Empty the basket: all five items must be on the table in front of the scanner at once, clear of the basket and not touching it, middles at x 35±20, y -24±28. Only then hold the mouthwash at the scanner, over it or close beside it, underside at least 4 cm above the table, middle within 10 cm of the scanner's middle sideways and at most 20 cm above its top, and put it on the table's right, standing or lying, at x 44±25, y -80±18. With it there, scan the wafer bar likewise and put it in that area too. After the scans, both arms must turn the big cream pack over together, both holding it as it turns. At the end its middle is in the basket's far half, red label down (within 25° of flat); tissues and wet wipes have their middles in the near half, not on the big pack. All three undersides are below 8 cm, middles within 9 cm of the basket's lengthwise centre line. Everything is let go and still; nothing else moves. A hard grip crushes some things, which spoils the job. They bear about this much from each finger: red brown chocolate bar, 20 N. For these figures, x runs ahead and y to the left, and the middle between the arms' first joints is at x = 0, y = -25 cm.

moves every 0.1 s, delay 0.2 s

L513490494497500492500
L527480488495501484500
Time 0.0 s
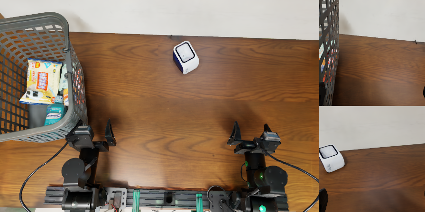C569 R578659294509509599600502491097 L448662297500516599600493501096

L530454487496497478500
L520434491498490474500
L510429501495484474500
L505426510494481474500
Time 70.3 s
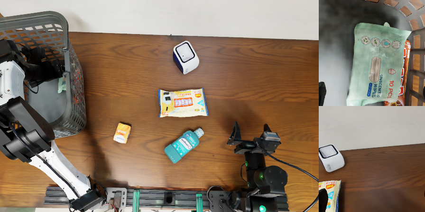C569 R578659294509510599600502491097 L396681351514589543594474522095

hold
L503512505503502501500
L506520509505504501500
L510524508505505501500
L510522507505505500500
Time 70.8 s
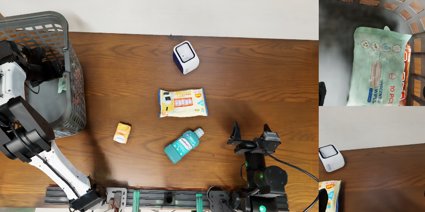C569 R578659294509510599600502491097 L396683353514588546595475520095

L508518505504505500500
L505512502502504500500
L503509502501503501500
L502508502501503501500
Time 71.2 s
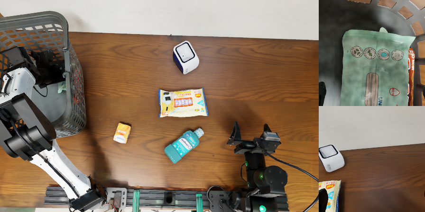C569 R578659294509510599600502491097 L399690355515585551595473516095

L502509502
L502510501
L501510502
L501506501
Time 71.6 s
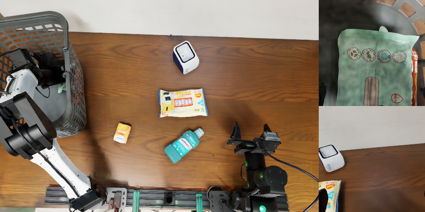C569 R578659294509510599600502491097 L399692356516584551595473515095

L501505501
L500504501
L500504501
L500503500
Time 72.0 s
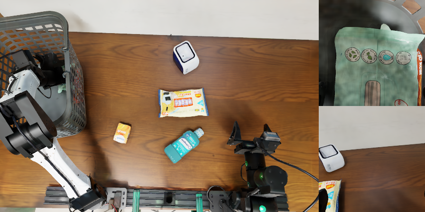C569 R578659294509510599600502491097 L400694356516584551595473514095

L500502500500501501495
L500501500500502501495
L500501500500501501492
L500501500500501501492
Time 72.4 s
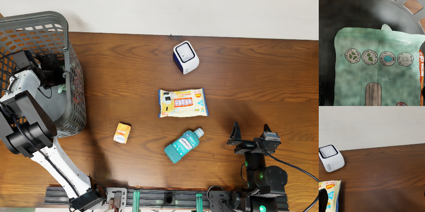C569 R578659294509510599600502491097 L400695357516584551595473514092

L500500500500501501492
L500500500500501501492
L500501500500501501492
L500500500499501501492
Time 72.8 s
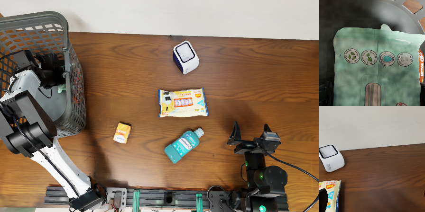C569 R578659294509510599600502491097 L400695357516584551595473514081

L500500500499500501492
L499500500500500500492
L499500500500500500492
L499500500500500500492
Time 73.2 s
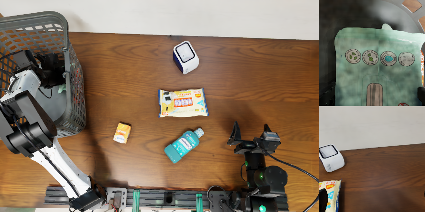C569 R578659294509510599600502491097 L400695357516584551596474513070

L499500500500500500492
L499499500500500500495
L499499500500500500495
L499499500500500500506
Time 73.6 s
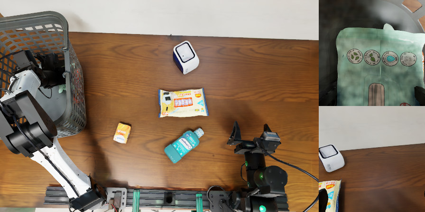C569 R578659294509510599600502491097 L400695357516584551596474513067

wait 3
L498475495500500501500
L496452489
L494429488503500505500
L491409492508500509500
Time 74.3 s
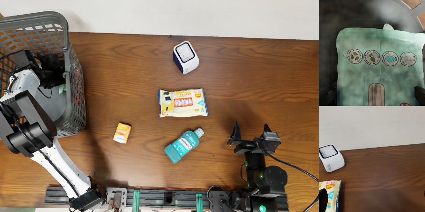C569 R578659294509510599600502491097 L401695355518586547595472513067

L485417502512499511500
L484414501513498512500
L488417492510498511500
L491410486509498511500
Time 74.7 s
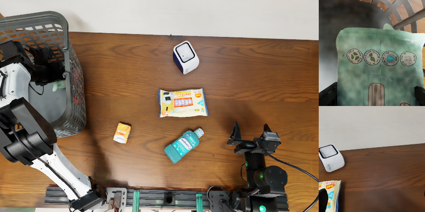C569 R578659294509510599600502491097 L402678351518587547596474512067

L489423492511498511500
L490419492512498512500
L496419486510497511500
L499411482510497512500
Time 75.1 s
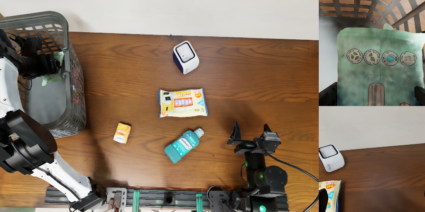C569 R578659294509510599600502491097 L402662348514586549597478511067

L497424488511497511500
L505422487512498512500
L514424483510499510500
L527422482509499510500
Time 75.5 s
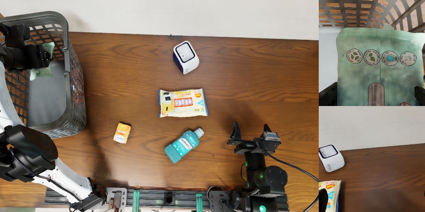C569 R578659294509510599600502491097 L403642344508584553598484511067

L523434489510499510500
L531436489510499510500
L533450489507498507500
L538457490506498507500
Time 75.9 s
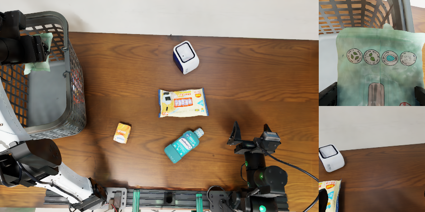C569 R578659294509510599600502491097 L411627341504583556599490507067

L539461491506497506500
L538466490506496506500
L538470491506496505500
L537474490505495505500
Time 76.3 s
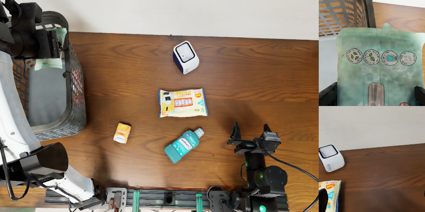C569 R578659294509510599600502491097 L424620340503583555600494503067

L536482490504495504500
L535489490503495504500
L533493490503495504500
L531500492503495504500
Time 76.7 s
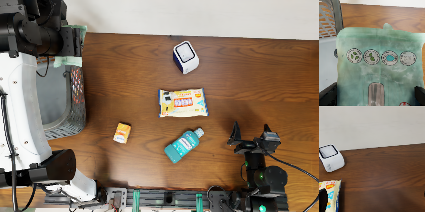C569 R578659294509510599600502491097 L440618339502583556600498499067

L527506492502495504500
L524510492502495504500
L517515492502495504500
L511520492502495503500
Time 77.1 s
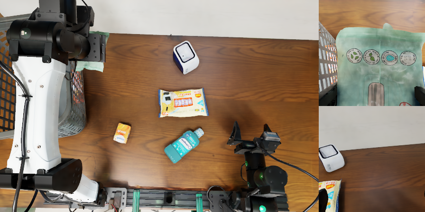C569 R578659294509510599600502491097 L454623339500585553600502496067

L507522492502496503500
L503524492502497503500
L500525492502498503500
L498526491502498503500
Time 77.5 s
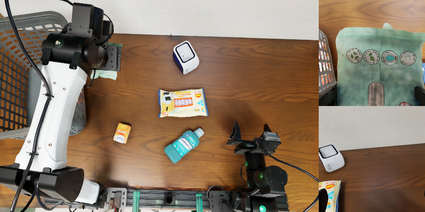C569 R578659294509510599600502491097 L460635339498587550600505495067

L497526491502499504500
L496526492502500504500
L495526492503501504500
L494526492503501504500
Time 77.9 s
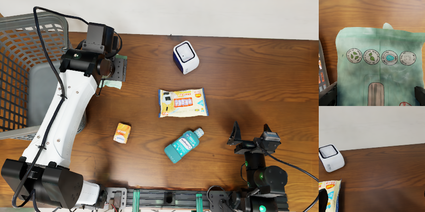C569 R578659294509510599600502491097 L461650338497588547600507494067

L494527491503502504500
L494526493503502504500
L493527492502502504500
L493528493502502504500
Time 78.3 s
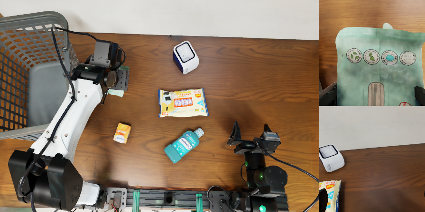C569 R578659294509510599600502491097 L461665336496589546599509491067

L492531493502502504500
L491534493501502504500
L490538492500503504500
L490541491499503504500
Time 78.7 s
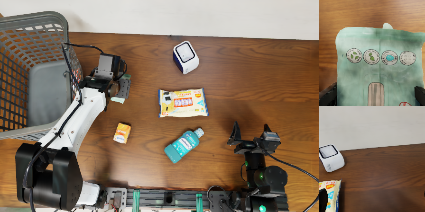C569 R578659294509510599600502491097 L460676335496588547598511487067

L489541491498502504500
L489535492498501503500
L489528494
L490522495
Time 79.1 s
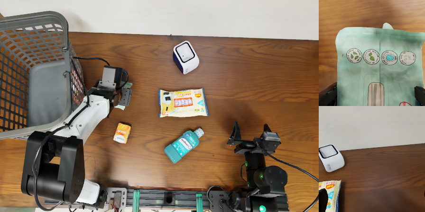C569 R578659294509510599600502491097 L460690333496589546597514482067

L491517496
L491513495500499501500
L492511496
L492509498
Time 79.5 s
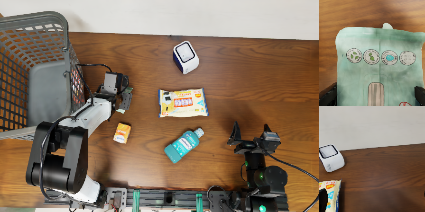C569 R578659294509510599600502491097 L459697332495589545597515480067

L493509498
L493509497
L493509497
L493506497
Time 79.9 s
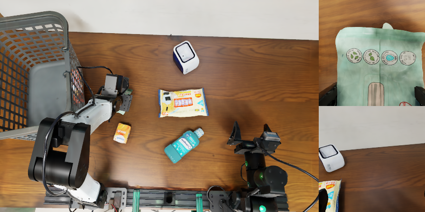C569 R578659294509510599600502491097 L459700332495589545597515479067

L493503497
L493501498502498500518
L493501498502498500518
L494501498501498500510
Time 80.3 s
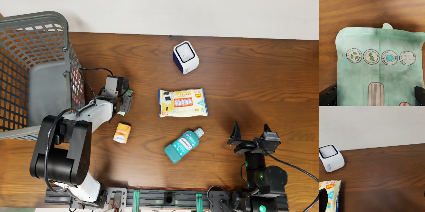C569 R578659294509510599600502491097 L458702332495589545597515479067

L496499499
L498497501
L499497501
L499497501
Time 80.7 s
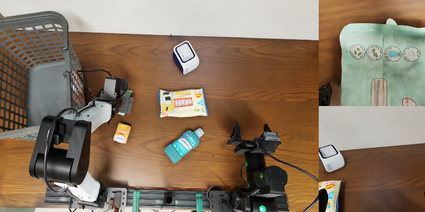C569 R578659294509510599600502491097 L457703331495589545597515481083

L499497501
L499497501
L500497501
L501497501
L501497501
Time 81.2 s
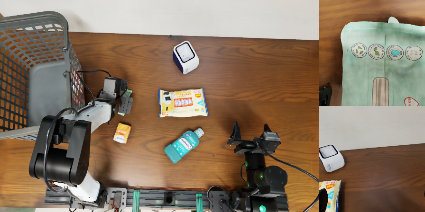C569 R578659294509510599600502491097 L457704331495589545597515481083

L501497501
L501497501
L501497501
L501497501
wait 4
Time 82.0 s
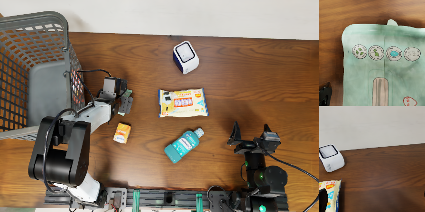C569 R578659294509510599600502491097 L457703332495589546597516481083

L501476496
L503452491
L506430501503500499500
L509420517508499498500
L510420521508499498500
L510423515507499498500
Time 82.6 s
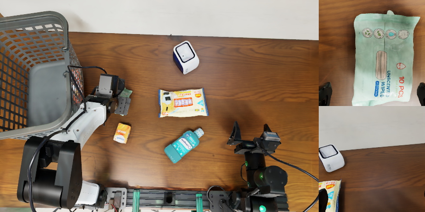C569 R578659294509510599600502491097 L456689326494591542597515481083

L508424513507498498495
L507422512507498498495
L502421510507498498494
L498422508507497498500
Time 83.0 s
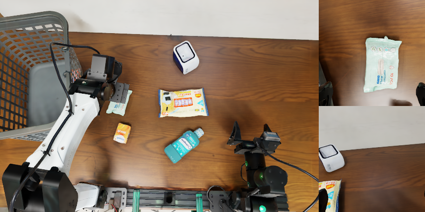C569 R578659294509510599600502491097 L458665329495589545597514482081

L487425505507497497494
L478427502507496497494
L465436499505495497495
L460445497504496497500
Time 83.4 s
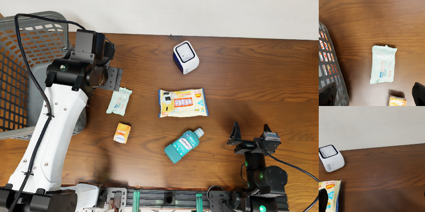C569 R578659294509510599600502491097 L456640329495587548598513486073

L459464498502498497494
L462480500499499498495
L465491501497500498500
L465496501497500498500
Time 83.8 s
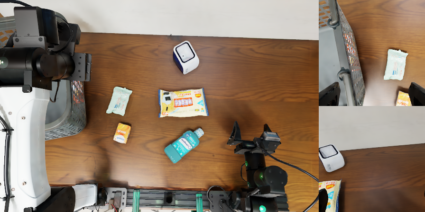C569 R578659294509510599600502491097 L441621325493585553599511496066

L463499499497500498500
L462501498497500497500
L462506499496500497495
L461510500495500497495
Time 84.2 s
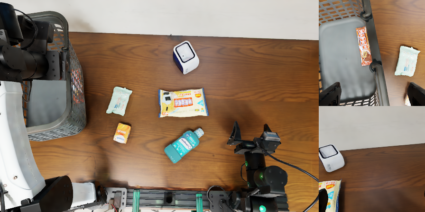C569 R578659294509510599600502491097 L428618322491586550600509502065

L462513500495500497494
L463520502494499497495
L466526503492499496500
L467529504491499496500
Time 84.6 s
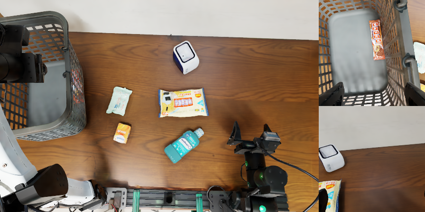C569 R578659294509510599600502491097 L415620320490588546599508507059

L473536507491499495500
L479541509490499495500
L484545510489498495500
L488552510487498495500
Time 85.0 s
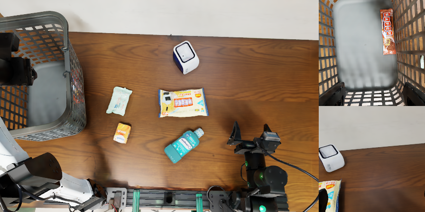C569 R578659294509510599600502491097 L404628320491592537599506511056

L491556510487497495500
L494556509486496495500
L498556509486496495500
L500557510486496496500
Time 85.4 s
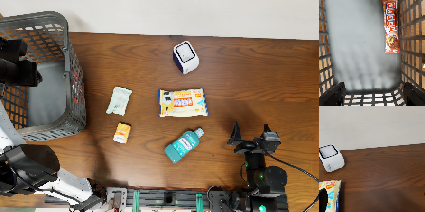C569 R578659294509510599600502491097 L401641323494596529599503512056

L504557510486496496500
L505557510486496496500
L505556509487496497500
L505553507487496497500
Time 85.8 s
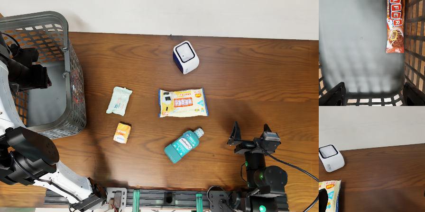C569 R578659294509510599600502491097 L402655325497598518599501515056

L505543504489497497500
L504538504491497498500
L504534504492497498500
L504533503491498498500
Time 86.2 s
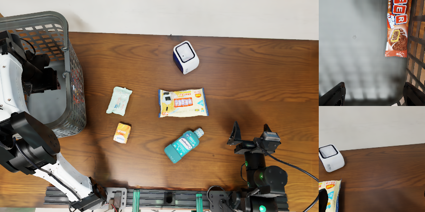C569 R578659294509510599600502491097 L403667328498600510598500518056

L504532502491498498500
L503529502493499499500
L503526502494499499500
L503523500494499499500
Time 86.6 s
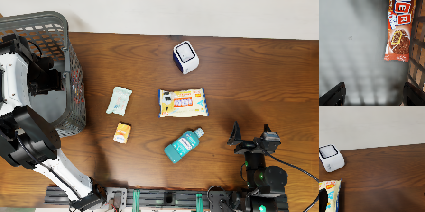C569 R578659294509510599600502491097 L404672329499600506598500520056

L504524500493499499500
L504525500493499499500
L504527501493499498500
L503525500493500498500
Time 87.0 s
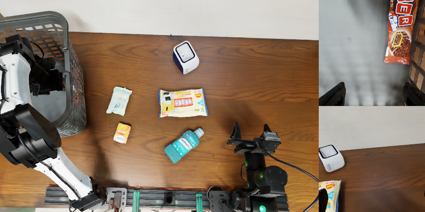C569 R578659294509510599600502491097 L404674329499600505598500520056

L502522499494500499500
L502518500495500499500
L502516500495500499500
L503516499495500499500
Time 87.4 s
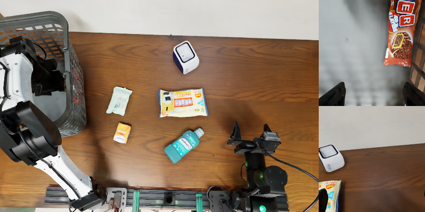C569 R578659294509510599600502491097 L404676329500600503598500521056

L503516500495500499500
L502513500496500499500
L501508500
hold
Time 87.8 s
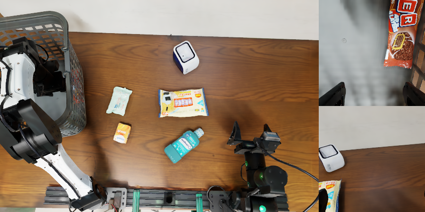C569 R578659294509510599600502491097 L405679329500600500598500521056

hold
hold
L504509490
L509520481500501500500
L513525471500502500500
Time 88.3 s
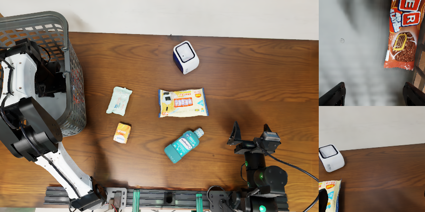C569 R578659294509510599600502491097 L405681329501600498598500521056

L511519475502503501500
L508515483504503502500
L504514492504503502500
L502514496503503501500
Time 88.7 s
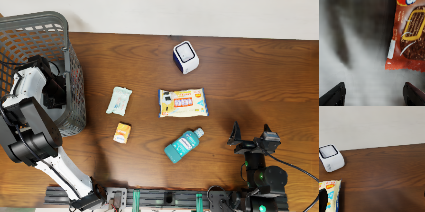C569 R578659294509510599600502491097 L408693322502600495598499521056

L500507500503502501500
L501504499502502501500
L501503499
L501503498
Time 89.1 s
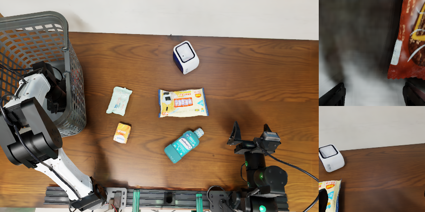C569 R578659294509510599600502491097 L409699320500600497598500521056

L501503498
L501503498
L501503498
L501503498
L500503504
L498503510
L493503515
L489503519
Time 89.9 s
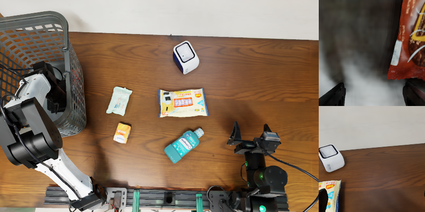C569 R578659294509510599600502491097 L409699320500600498598501520056

L487503518
L487503516
L488503513
L489503510
